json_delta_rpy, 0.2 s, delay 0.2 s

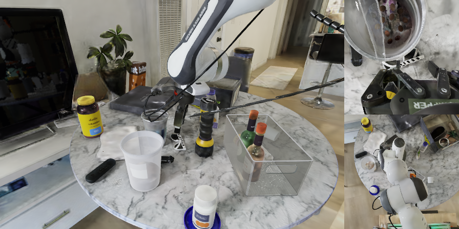R 642 157 54, 11 9 -99, 59 -81 -1, 69. Camera 148 597 444, 69 -57 -45, -63 -77 0

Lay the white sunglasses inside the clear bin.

{"arm": {"grip": 0.78}}
